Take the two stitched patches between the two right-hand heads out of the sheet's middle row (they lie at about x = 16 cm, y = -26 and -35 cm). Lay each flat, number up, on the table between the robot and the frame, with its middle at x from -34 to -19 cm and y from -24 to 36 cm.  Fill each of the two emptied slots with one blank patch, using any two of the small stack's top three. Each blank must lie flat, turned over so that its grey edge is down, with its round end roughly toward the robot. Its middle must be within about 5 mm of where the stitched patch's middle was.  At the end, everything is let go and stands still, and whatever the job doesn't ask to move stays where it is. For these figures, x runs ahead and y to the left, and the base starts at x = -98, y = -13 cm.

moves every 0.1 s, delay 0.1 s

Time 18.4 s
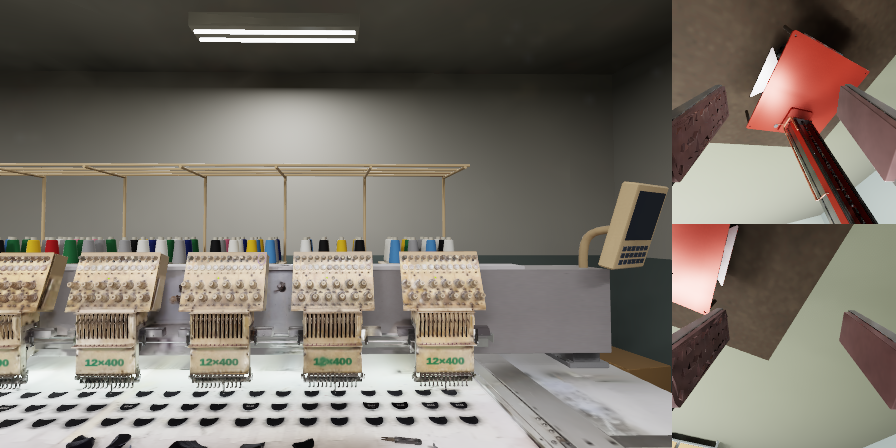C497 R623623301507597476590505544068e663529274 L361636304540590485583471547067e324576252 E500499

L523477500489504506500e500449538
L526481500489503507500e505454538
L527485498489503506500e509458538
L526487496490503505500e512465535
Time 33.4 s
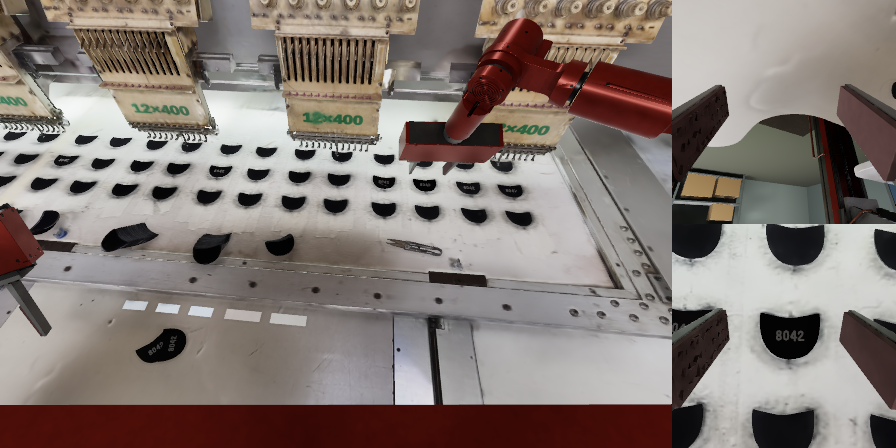C551 R553628389503588547600500494068e606548314 L386619290522586454590500544067e334538270 E500552

R504517508e497510501
R501503501
hold
hold
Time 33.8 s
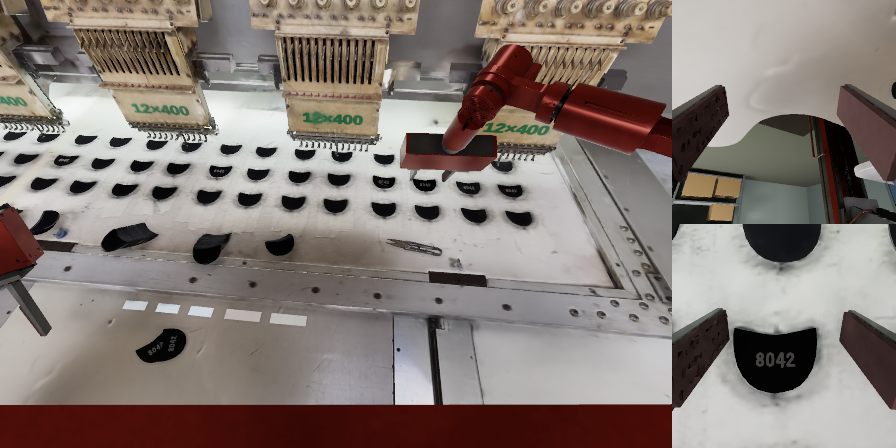C551 R555633390504588547600499493068e605552315 L386619290522586454590500544067e334538270 E500552

hold
R499501500
R498501500
R498501500
R498502500
hold
R500501500
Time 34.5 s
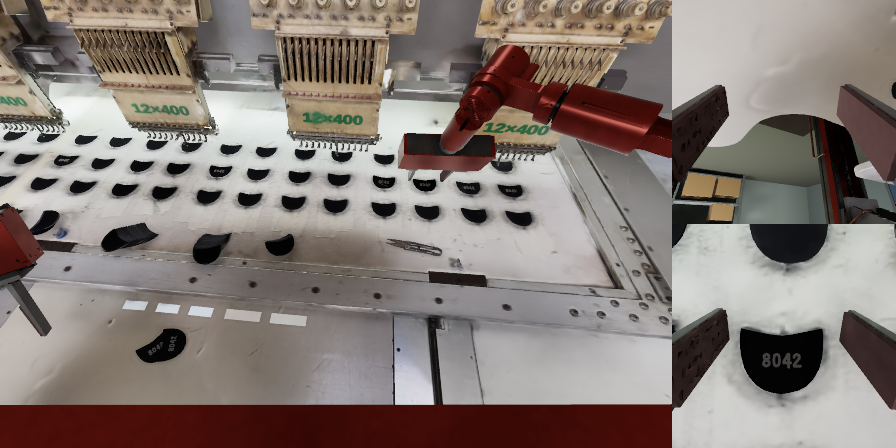C551 R554633390504588547600499494068e604552315 L386619290522586454590500544067e334538270 E500552

R500502500
R500502500
R500502500
hold
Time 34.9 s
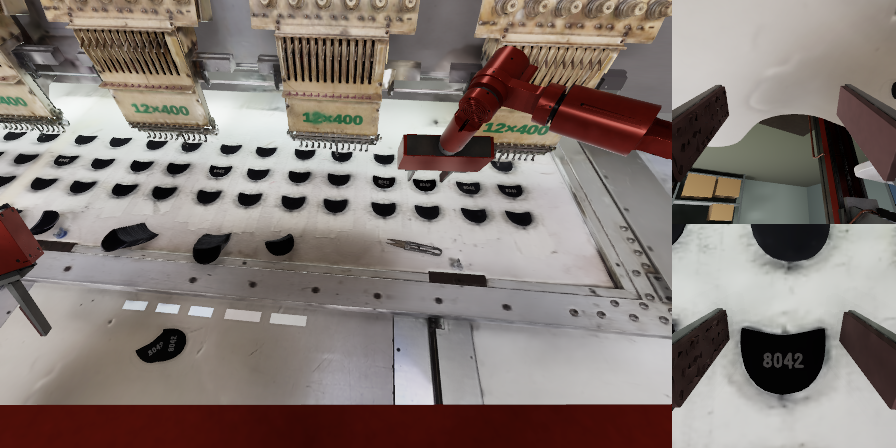C551 R554633390503588547600499494068e604553315 L386619290522586454590500544067e334538270 E500552

hold
hold
hold
hold
R500500500500500500480
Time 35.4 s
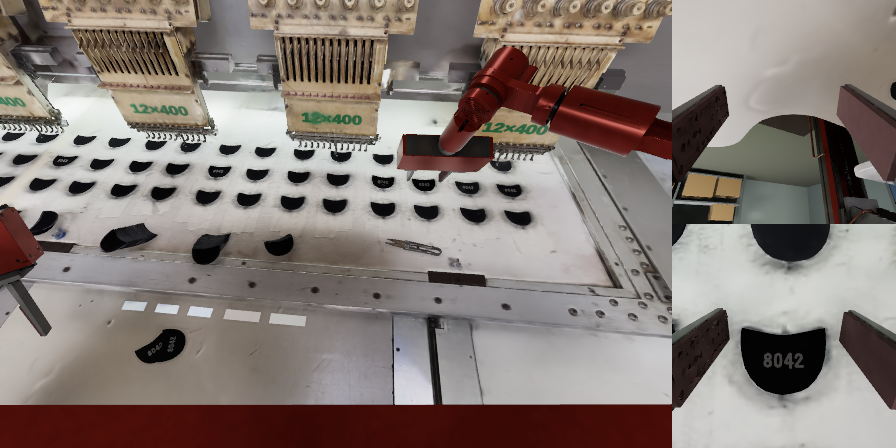C551 R553633391503588547600500494068e604553315 L386619290522586454590500544067e334538270 E500552

R500500500500500500480
R500500500500500500492
hold
hold
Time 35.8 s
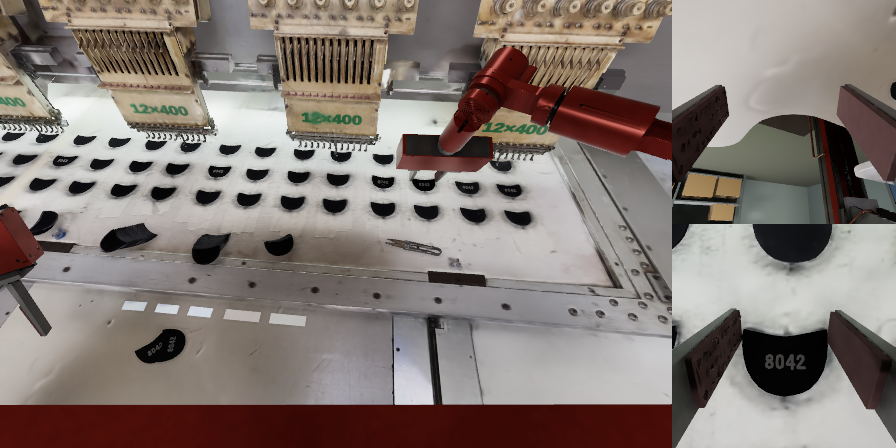C551 R553633391503588548600500494052e605551315 L386619290522586454590500544067e334538270 E500552

hold
R501500500500500500506
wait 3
R499488498e503493499
R499465492e508481498
R498461490500499501500e509479497
R499480496e506488498
R501496500
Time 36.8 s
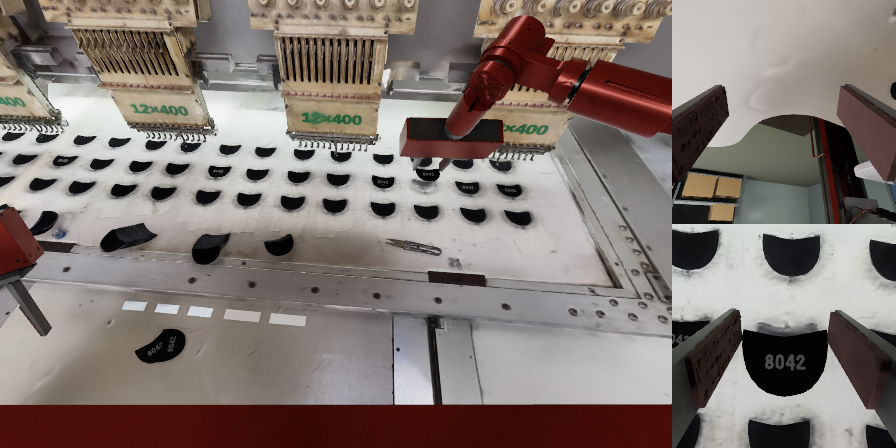C551 R552622388502588548600500495052e606547314 L386619290522586454590500544067e334538270 E500552

hold
hold
hold
R484497496501494500500e496497500
R445492481503479500500e487491500
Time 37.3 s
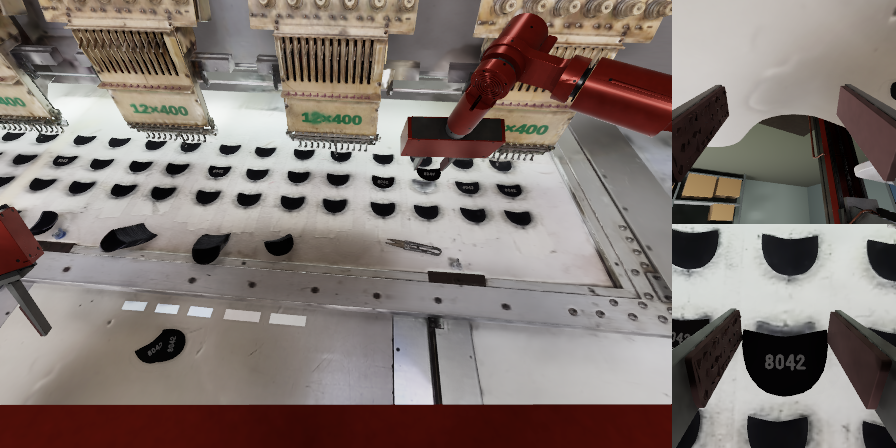C551 R552623387501588548600500497052e604545314 L386619290522586454590500544067e334538270 E500552

R402489453505462501500e477483499
R377491418505448501500e468476497
R378498382504441500500e462473494
R403509356501441498500e460472491
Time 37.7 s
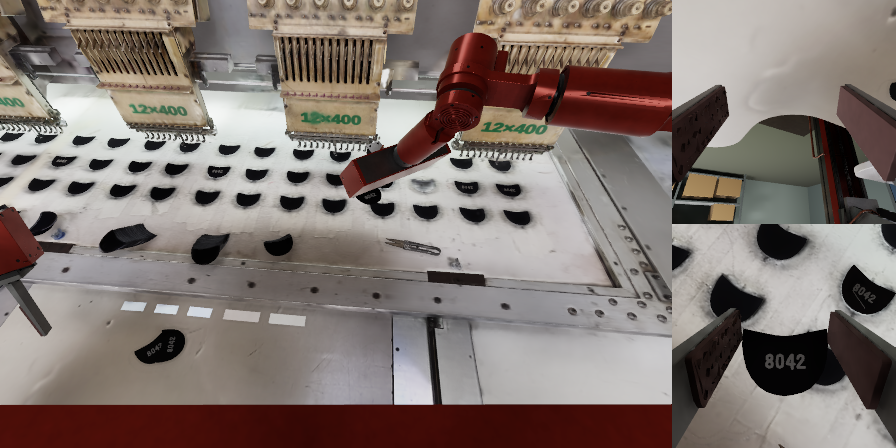C551 R502619354466584541576499565052e594537313 L386619290522586454590500544067e334538270 E500552

R439518349499445497500e461473488
R473522359497453496500e465476487
R497520392497465496500e473482488
R505513436498480497500e484490492
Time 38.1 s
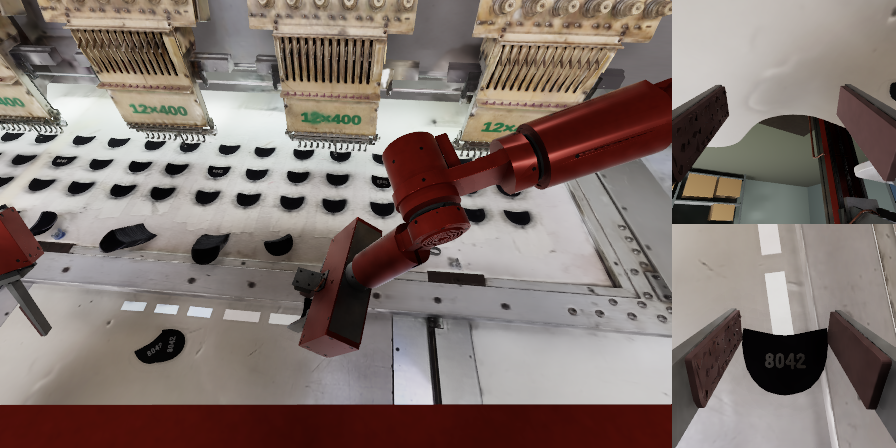C551 R486628294452588506513500599052e580528309 L386619290522586454590500544067e334538270 E500552

R503505477499493499500e494496497
R501501496
hold
hold
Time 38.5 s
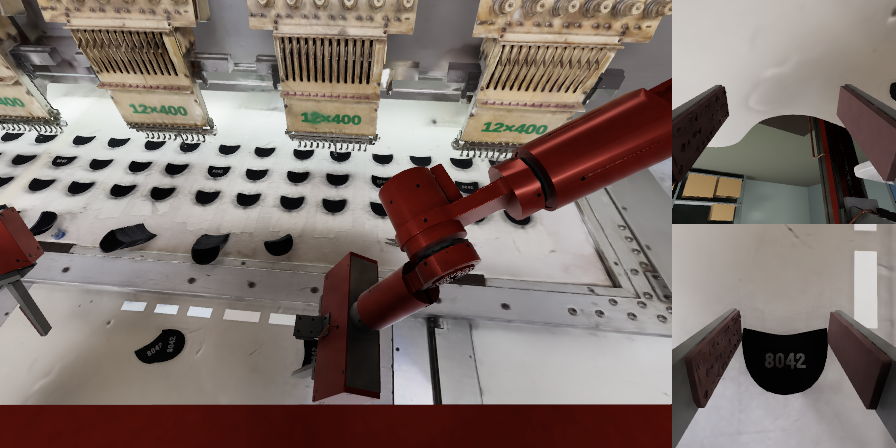C551 R487629289453588503507500600052e577527307 L386619290522586454590500544067e334538270 E500552

hold
R499505500e497502500
R500514500e495508502
R500515501e495510503
R500508500e497505501
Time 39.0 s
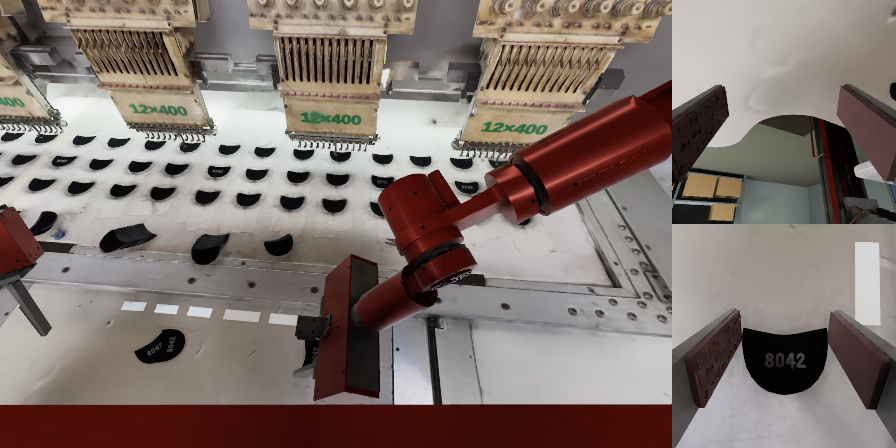C551 R487633289453588503507500600052e576528308 L386619290522586454590500544067e334538270 E500552

hold
hold
hold
hold
R500500500500500500515
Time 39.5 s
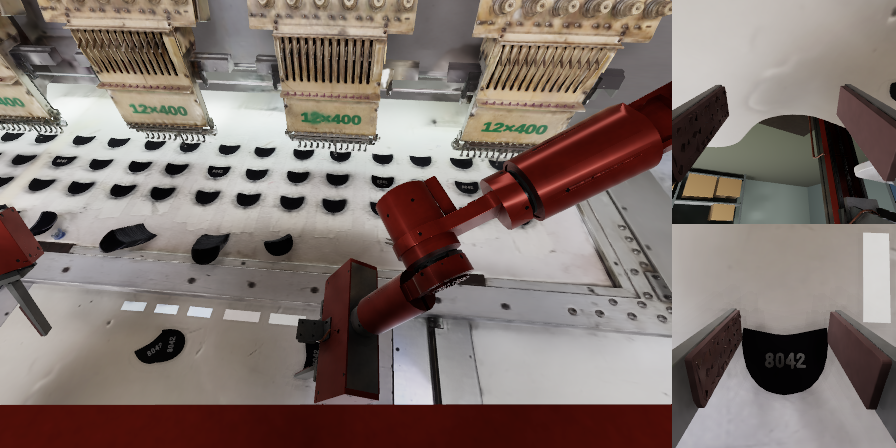C551 R487634289453588503507500600052e576529308 L386619290522586454590500544067e334538270 E500552

R500500500500500500515
R500499500500500500505
hold
hold
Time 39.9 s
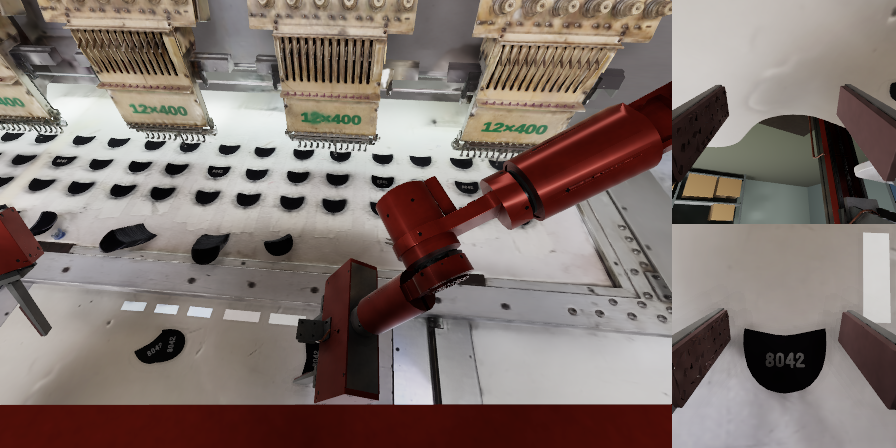C551 R487634289453588503507500600067e577528308 L386619290522586454590500544067e334538270 E500552

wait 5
R500491504e504496500
R501473511e515491500
R501469511e518491500
R501484505e508495500
R500496501
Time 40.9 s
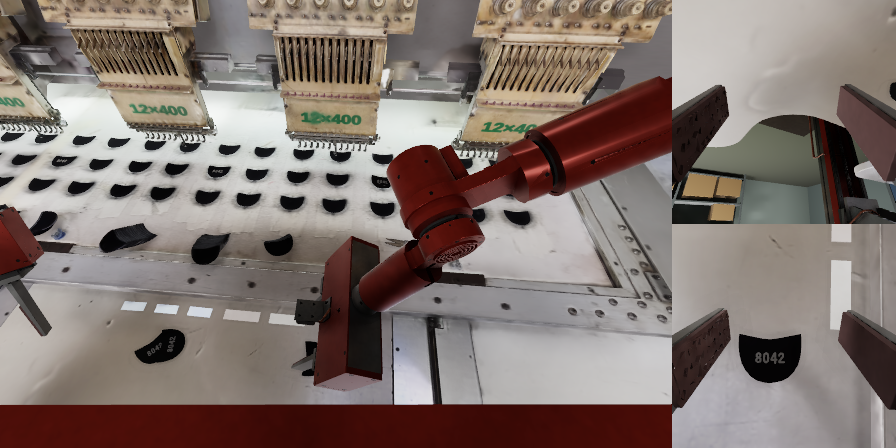C551 R487625292452588503507500600067e581526308 L386619290522586454590500544067e334538270 E500552

hold
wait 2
R497498506501502500500e499501500
R488493522502506502500e499505502
R478485545504512505500e500511504
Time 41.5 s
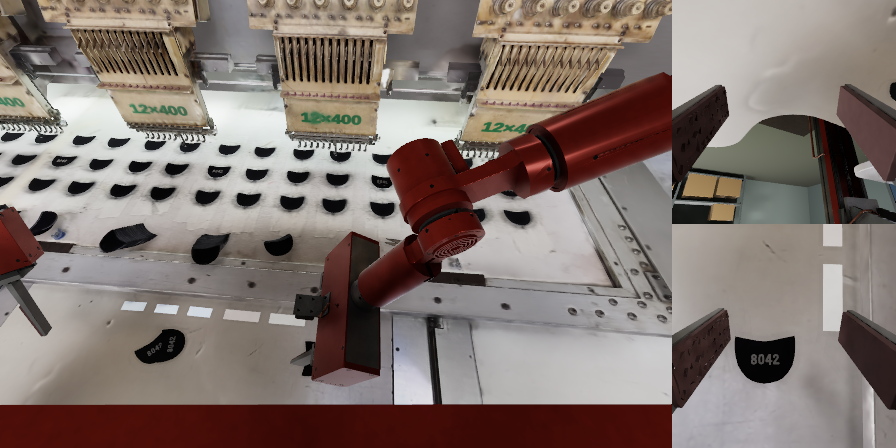C551 R485623297452587507511499599067e581528309 L386619290522586454590500544067e334538270 E500552

R474479566505519506500e500517506
R478475584505526507500e499522507
R490474599504532507500e499525507
R506476608502537507500e499526507
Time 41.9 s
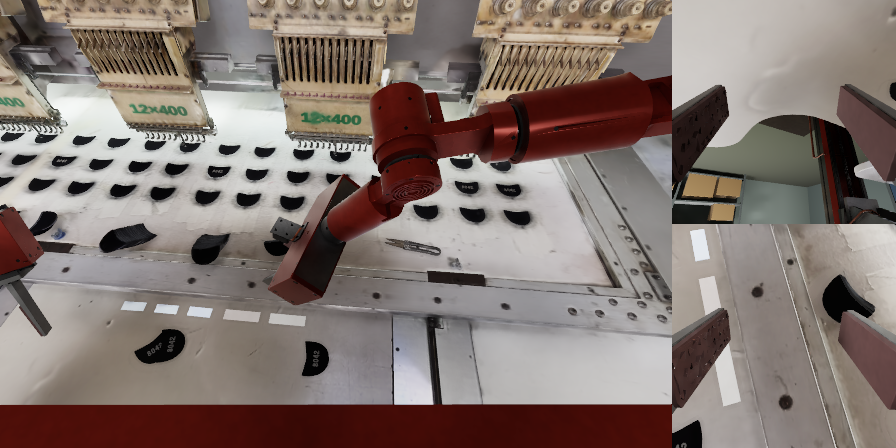C551 R476613332451581532548495588067e580536311 L386619290522586454590500544067e334538270 E500552

R529485609500541505500e499528506
R550497600497544504500e499529505
R568511587494545502500e499527504
R577523565492542500500e499526503
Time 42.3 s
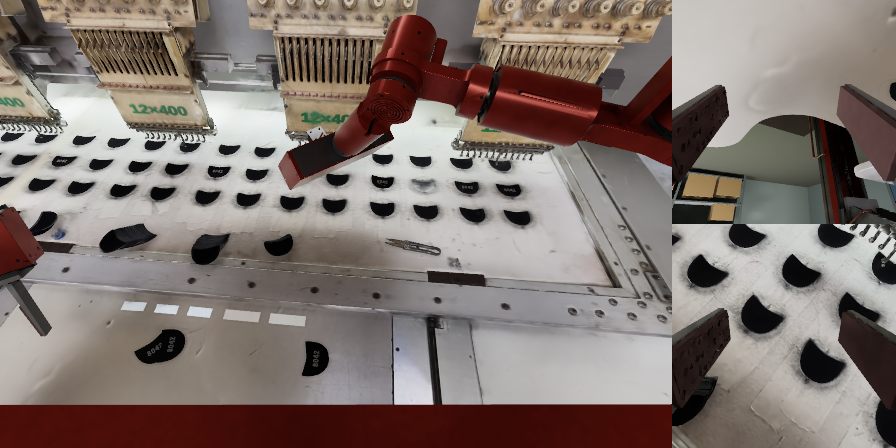C551 R497611376476580554592501539067e580547313 L386619290522586454590500544067e334538270 E500552

R578529545491538499500e500523502
R571531526491533498500e499519501
R555526512493524497500e499514500
R532516504496513498500e500508500
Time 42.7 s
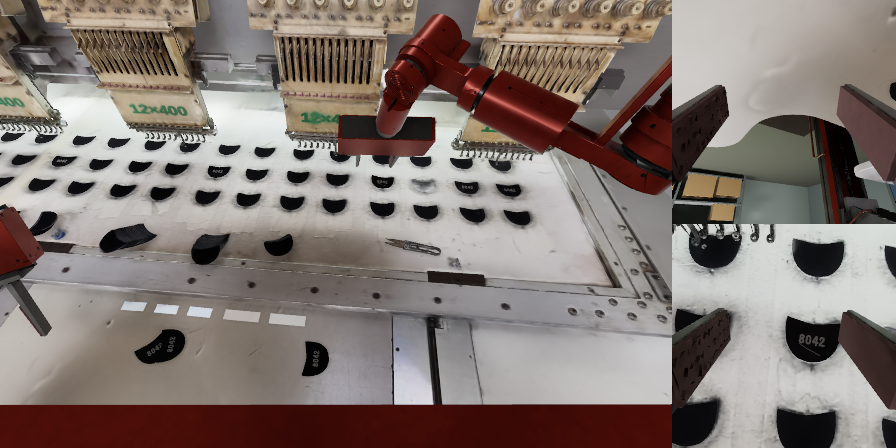C551 R527623389504587549600500490067e580555314 L386619290522586454590500544067e334538270 E500552

R511505501499505500500e501503500
hold
hold
hold
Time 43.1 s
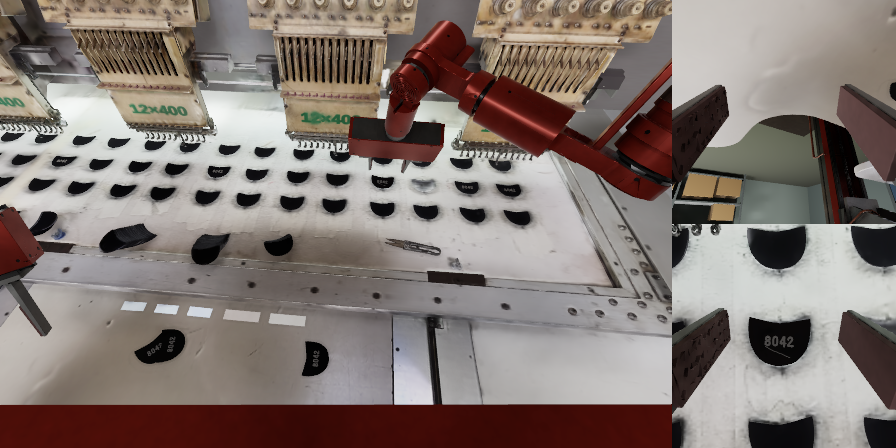C551 R530624390506588548599500486067e579557314 L386619290522586454590500544067e334538270 E500552

hold
R499508504e493503499
R498522511500502500500e483508496
R499525511e481509495
R498512504e490505497
R499502500
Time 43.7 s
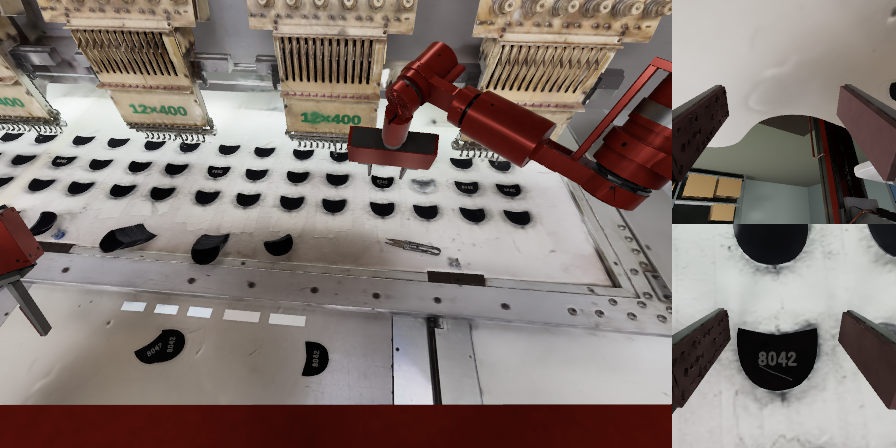C551 R530633393508588547599500484067e575560313 L386619290522586454590500544067e334538270 E500552

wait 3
R499501500
R499502500
R498502500
hold
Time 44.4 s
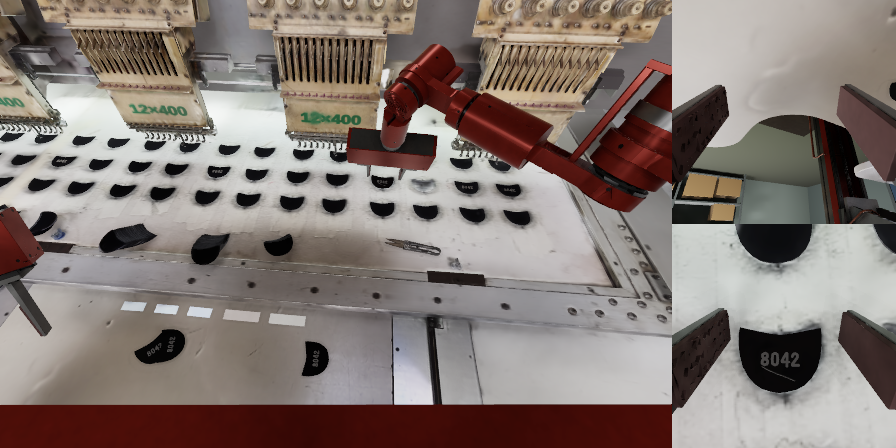C551 R530633393508588547599500484067e575560313 L386619290522586454590500544067e334538270 E500552

R499501500
R500502500
R500502500
R500502500
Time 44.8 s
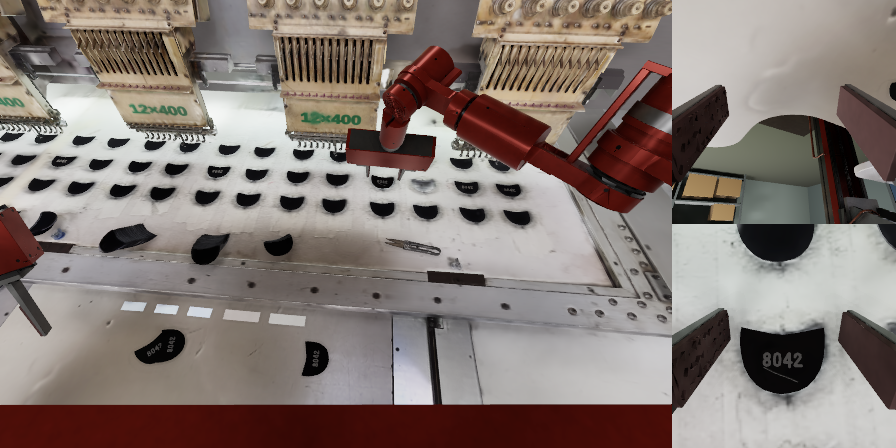C551 R529633393508588547599500484067e574560313 L386619290522586454590500544067e334538270 E500552

hold
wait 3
R500500500500500500481
R500500500500500500481
R500500500499500500493
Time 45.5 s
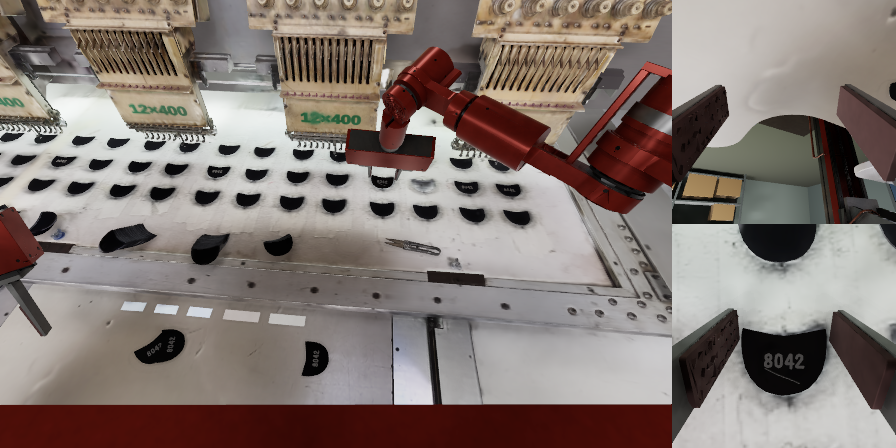C551 R529633393508588548599500484052e574560313 L386619290522586454590500544067e334538270 E500552

hold
hold
hold
R500500500500500500506
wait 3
R499488498e502493501
R499466492e508482503
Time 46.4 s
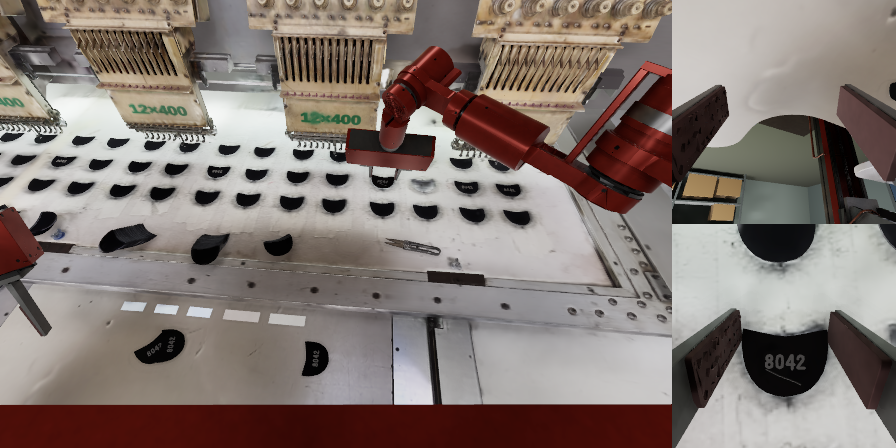C551 R529633392508588546599500484052e574559313 L386619290522586454590500544067e334538270 E500552

R500462490e510480503
R501480496e505489501
R501496500
hold
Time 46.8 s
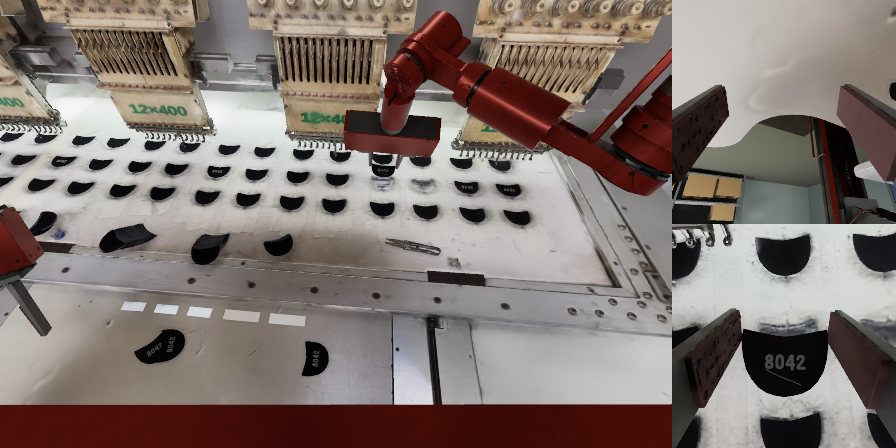C551 R528622390507588547599500485052e576554313 L386619290522586454590500544067e334538270 E500552

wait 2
R496498500501498500500e500499500
R487493499503493500500e502498500
R475487498505486500500e504495501
R464483494506480500500e506492501
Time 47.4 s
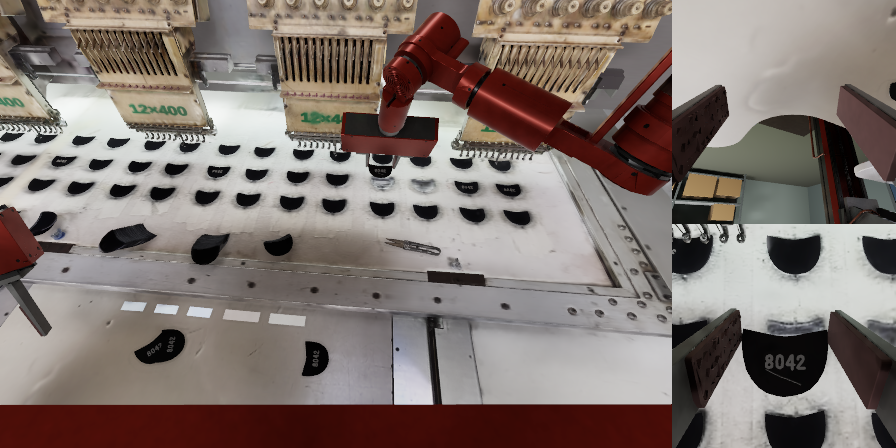C551 R523620389502586551600500496052e578553313 L386619290522586454590500544067e334538270 E500552

R456481485507475500500e508490501
R450481474507471500500e511489501
R449486461507468499500e512488501
R452492448506465498500e513486501
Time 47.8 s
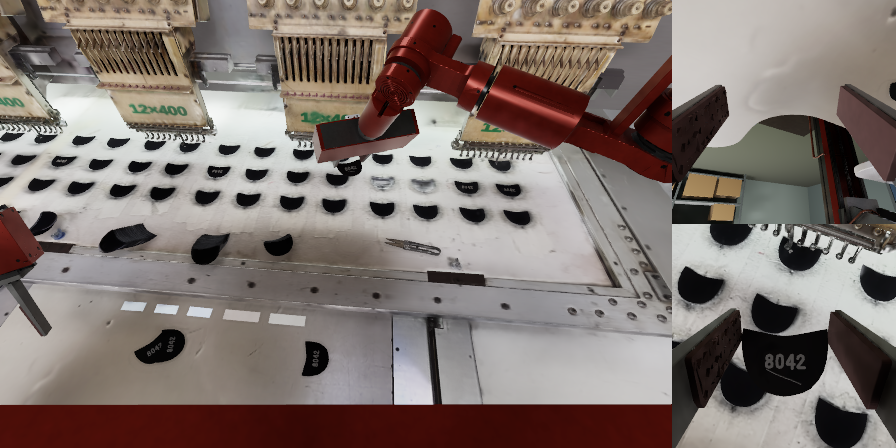C551 R501612378478580555592498539052e582549314 L386619290522586454590500544067e334538270 E500552

R458500433505463497500e514485500
R469508421503463496500e515484500
R482516414500465495500e514484499
R496521409499467495500e514484498
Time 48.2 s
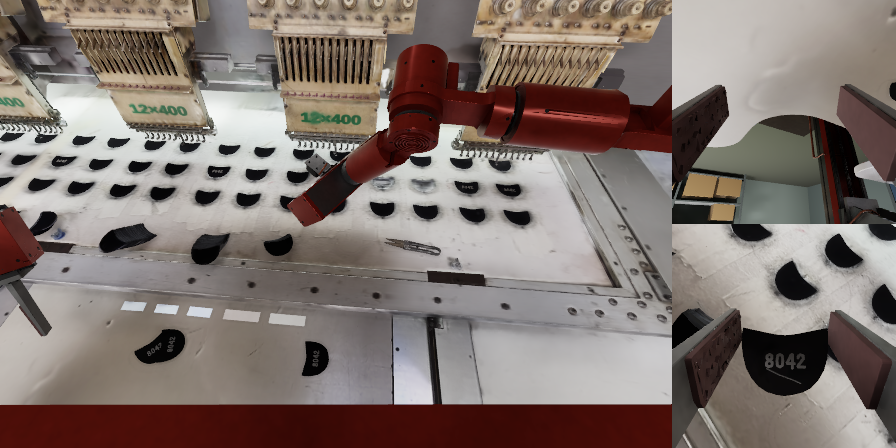C551 R487616345455580540557491582052e588542314 L386619290522586454590500544067e334538270 E500552

R509523407497468495500e514485498
R519523412495472494500e513486498
R526521419495476495500e510488498
R529517428494480496500e510489498
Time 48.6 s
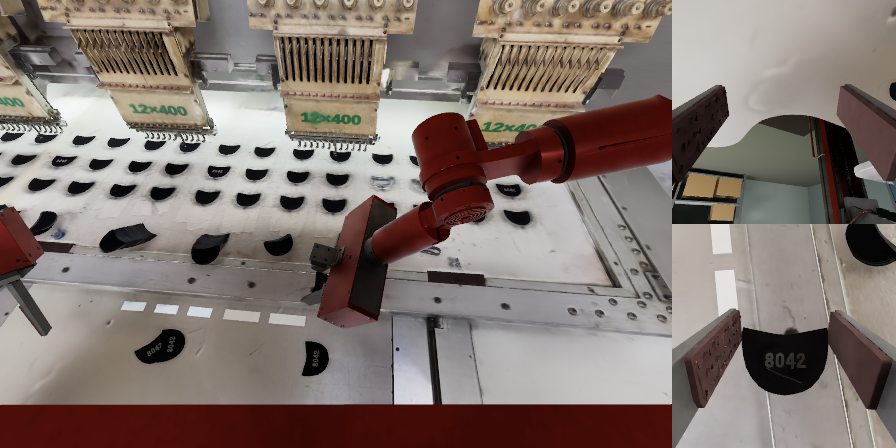C551 R493625306450585513515494599052e593537313 L386619290522586454590500544067e334538270 E500552

R528512442494484496500e508491498
R522508458496489497500e505493498
R513505476498494498500e502496499
R505501492e501499500
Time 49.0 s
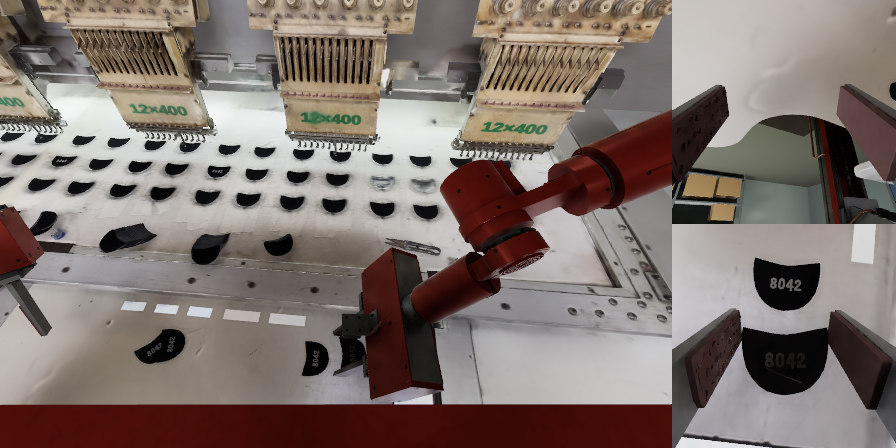C551 R503630287453588499498500600052e595534312 L386619290522586454590500544067e334538270 E500552

R501500499
hold
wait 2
R499504500e500503501
R500514500e497509503
